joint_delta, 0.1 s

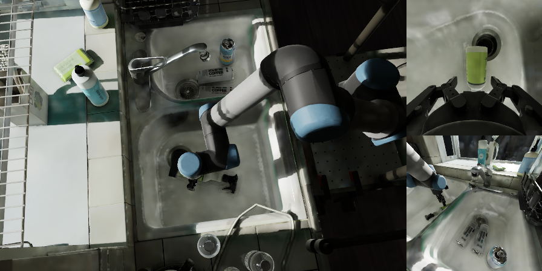R joints -175 -40 100 -146 -95 26, 591 158 37, -7 -10 -99, -36 -92 12, 85. Camera 596 414 1309, -4 -30 -95, -99 13 0

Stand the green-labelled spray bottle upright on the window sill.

R495522504473499491500
